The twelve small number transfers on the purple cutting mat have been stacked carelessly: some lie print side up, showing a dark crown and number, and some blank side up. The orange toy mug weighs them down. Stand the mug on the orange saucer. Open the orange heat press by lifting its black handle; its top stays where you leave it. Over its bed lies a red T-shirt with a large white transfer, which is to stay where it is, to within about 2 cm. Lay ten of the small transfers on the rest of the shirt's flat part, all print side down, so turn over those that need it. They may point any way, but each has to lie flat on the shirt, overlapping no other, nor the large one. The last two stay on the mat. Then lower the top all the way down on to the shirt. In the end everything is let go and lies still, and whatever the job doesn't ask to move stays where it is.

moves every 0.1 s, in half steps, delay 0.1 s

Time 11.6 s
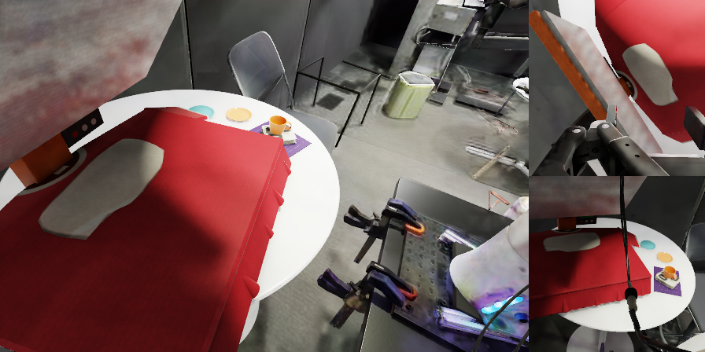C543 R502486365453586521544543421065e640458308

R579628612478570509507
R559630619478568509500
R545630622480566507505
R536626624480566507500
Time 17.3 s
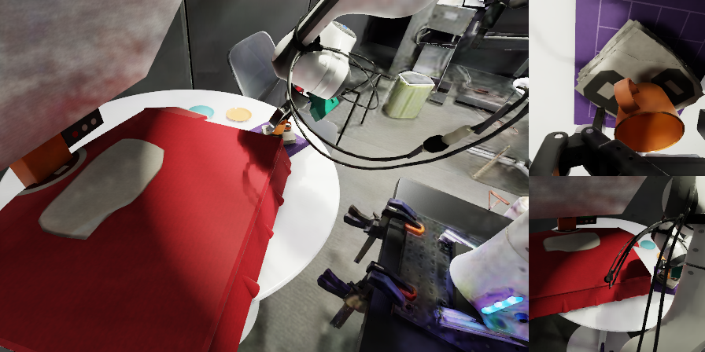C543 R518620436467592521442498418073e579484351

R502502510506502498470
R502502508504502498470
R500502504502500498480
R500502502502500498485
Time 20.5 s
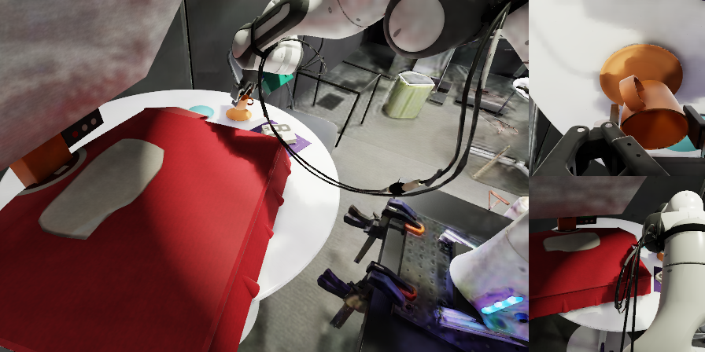C543 R486617466469592525442503418058e564513358

R498506506494500504490
R500502502492502504490
R500500500492502504490
R500498498492500504490
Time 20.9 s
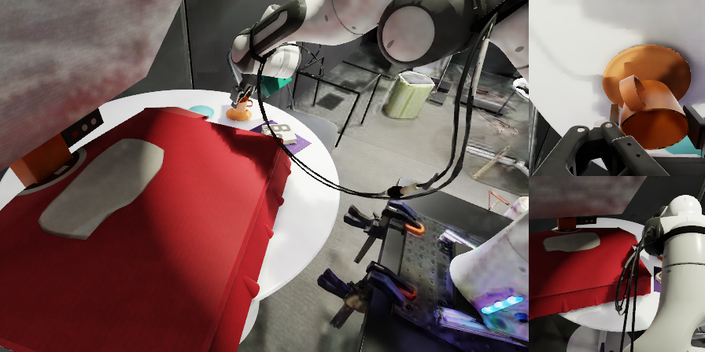C543 R486619468469591526442503418058e564515359

R498498498492500504490
R498496496492500504490
R500496496492500504490
R500496498494500502490
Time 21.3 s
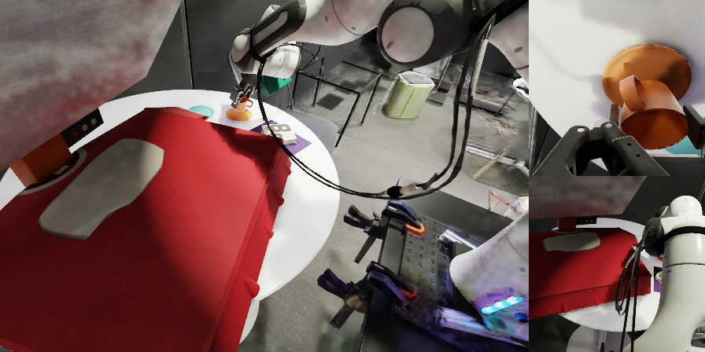C543 R485619467468592525442502418058e564516360

hold
hold
R498500496
R500500496
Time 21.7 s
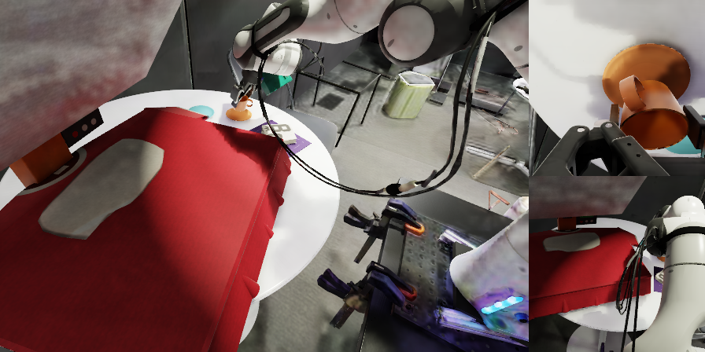C543 R485618468468592523442500418058e565516361

hold
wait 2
R500512500
R496524504
R494532504
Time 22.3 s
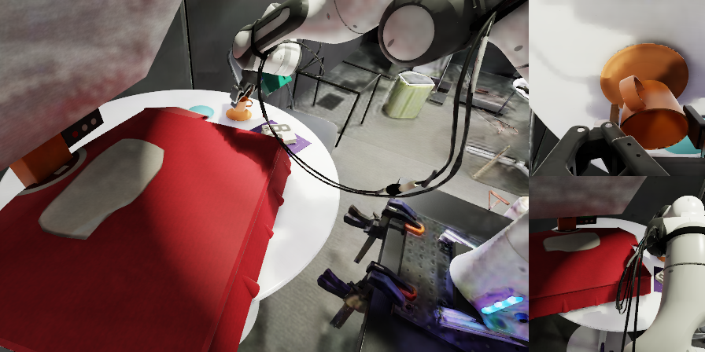C543 R485619467468592523442500418058e565516361

R494536506
R494532508
R494524510
R494516510
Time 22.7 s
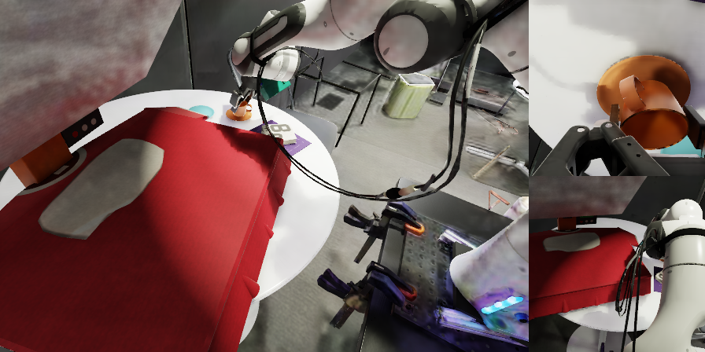C543 R485624467469593522443500418058e565519361

R493510512
R494506510
R494504510
R494502510
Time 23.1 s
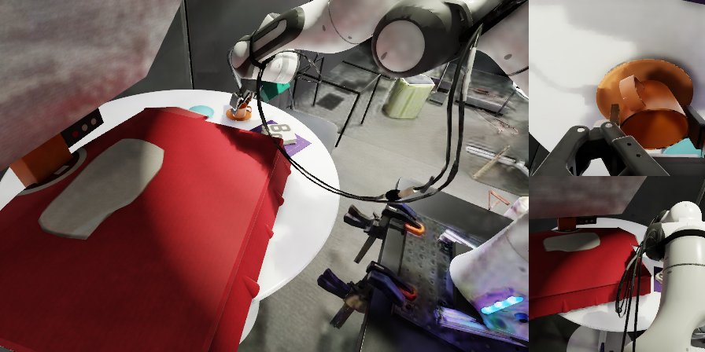C543 R485625467469592522443500418058e565520362

R494502510
R496502510
R496502508
R498502506
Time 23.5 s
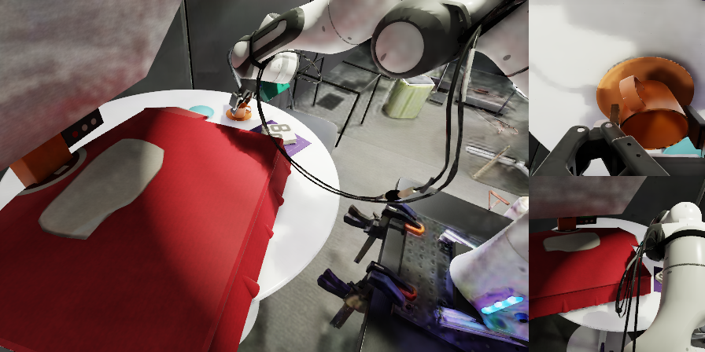C543 R485625467468592522443500418058e565521362

R498502504
hold
hold
hold
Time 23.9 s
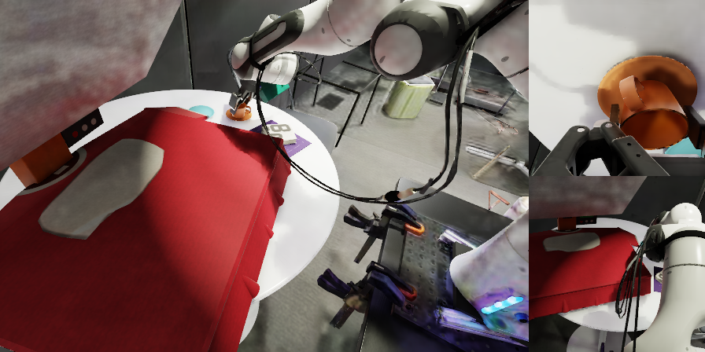C543 R484625468468592523442500418058e565521362

hold
hold
R500498500500500500514
R500498500500500500508
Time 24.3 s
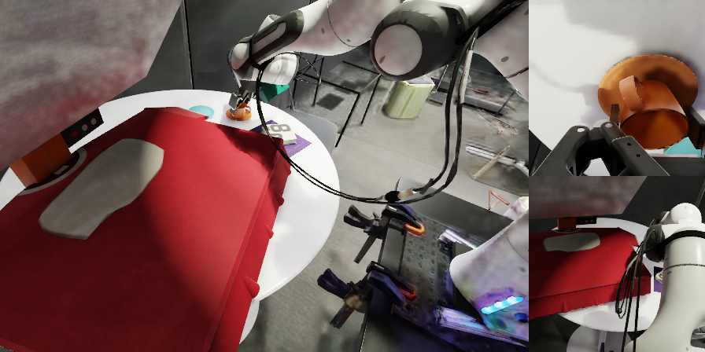C543 R484625468468592523442500418061e565522362

R500496500500500500520
R500496500500500500514
R502476498500500500511
R504456498
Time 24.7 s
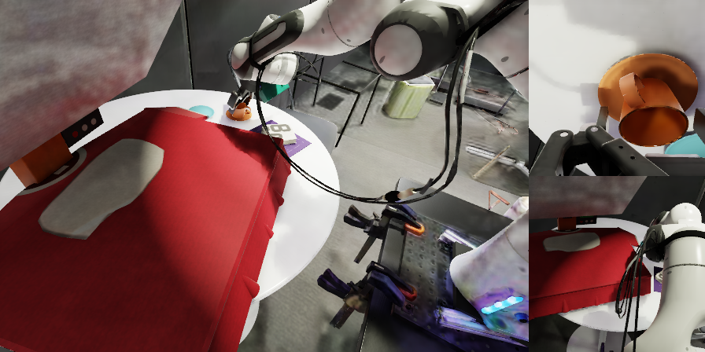C543 R484625468468592523442500418079e565521362

R506424494
R510394490
R523394473492506498500
R536406452484512495500
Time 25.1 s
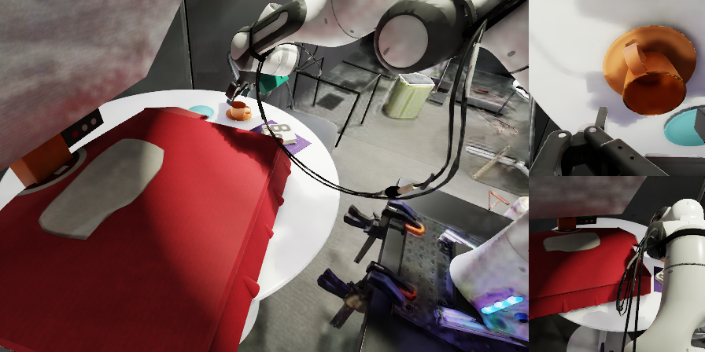C543 R482613471466590526442501419079e565516361

R562442409468534491473
R582474372457552486473
R602496336445570483460
R612504315439580483460
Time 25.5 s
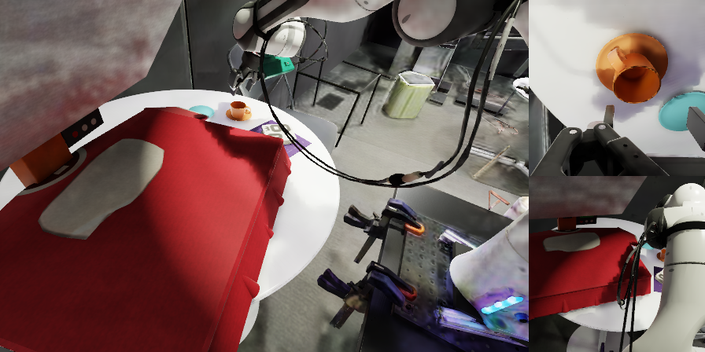C543 R488607460473595518425491434058e566505355

R610510325441578485460
R601514342443576487460
R580530379460552494465
R560546411474530497475
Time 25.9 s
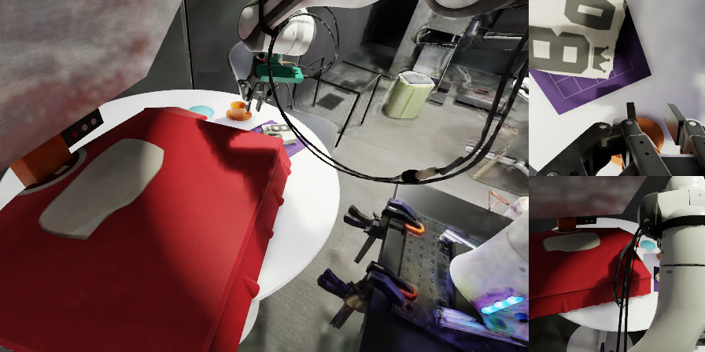C543 R501613439484599500406484470016e566496349

R541548438484516499484
R524542457492508502493
R509528472496506504500
R503520482498504504500
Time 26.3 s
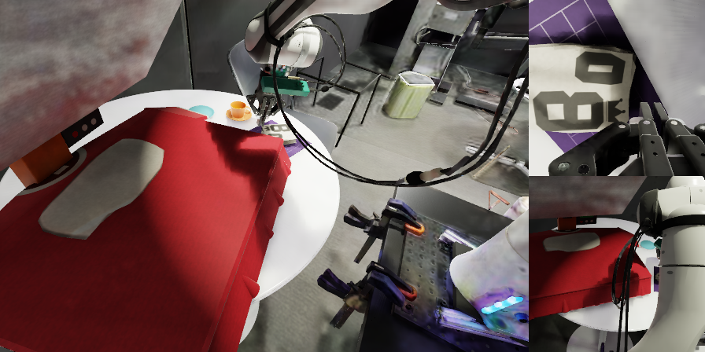C543 R505619434485599496405485475005e566495348

R501514486
R500510490
R502506490
R502502490
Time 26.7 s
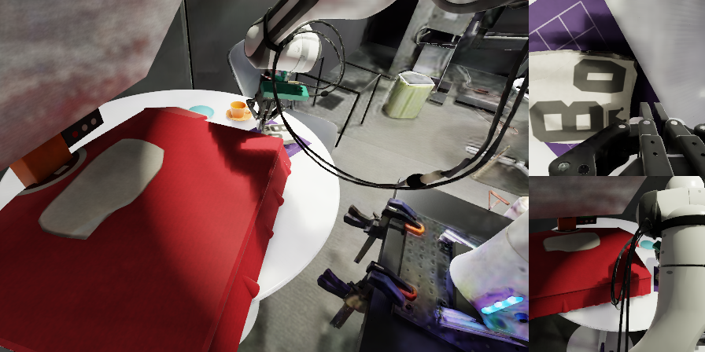C543 R505621434485599496404485475005e566495348

R502500490
R500498490
R500498490
R502498492
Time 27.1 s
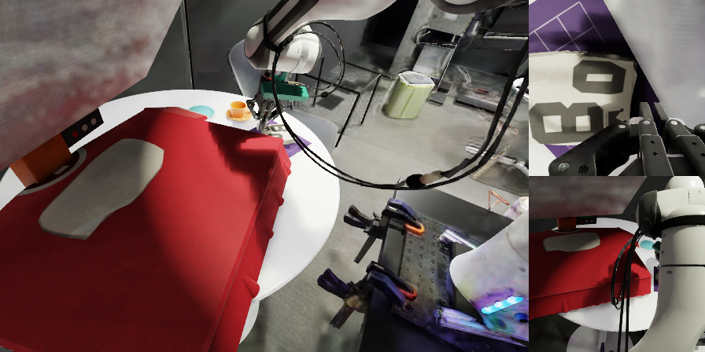C543 R505621433484599496404484477005e566495348

R502498492
R502496494
R502494496
R502492496
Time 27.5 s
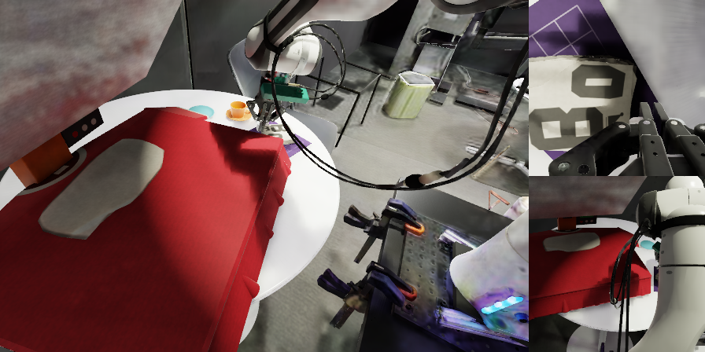C543 R505622433483599496404483476005e566495348

R502492498
R502494498
R504496500
hold
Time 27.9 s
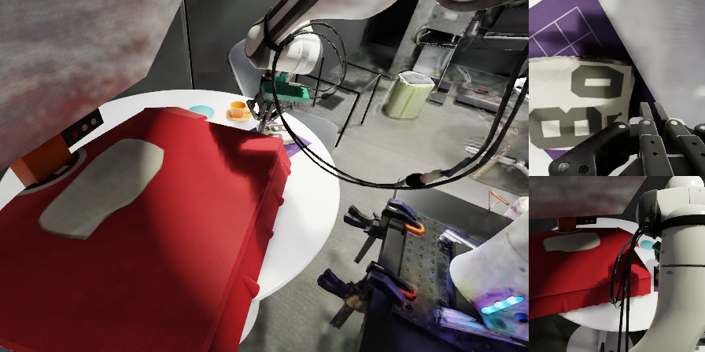C543 R505621433483598496405483476005e566494347

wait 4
R498508502
R498516504
R498518504
R498518506
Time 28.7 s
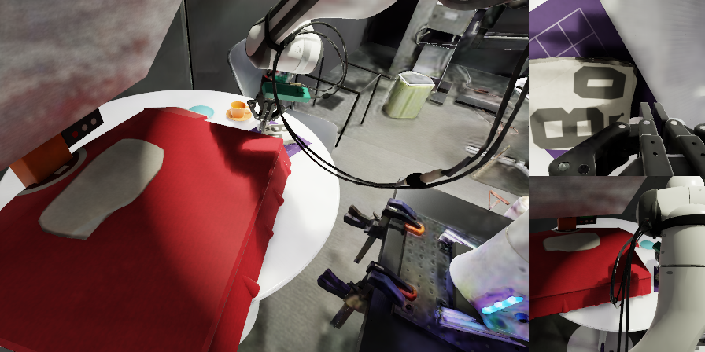C543 R506621432483599496404483476005e566494347

R496516506
R496516508
R496514508
R496514508
R494512508
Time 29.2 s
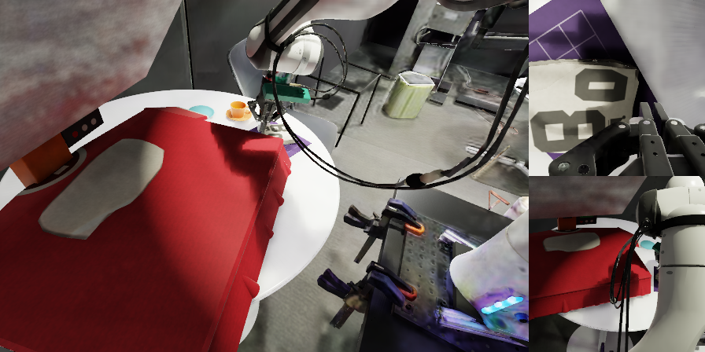C543 R506622432484599495404483476005e566495347

R494510508
R492504508
R492502506
R494498504
